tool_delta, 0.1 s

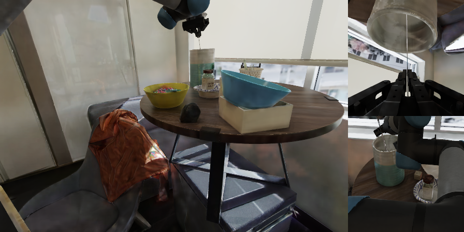R 127 -63 965, 27 57 78, -96 13 23, 3. Camera 204, -2 37 93, 100 5 0

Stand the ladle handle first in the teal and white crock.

R528510517499502501497
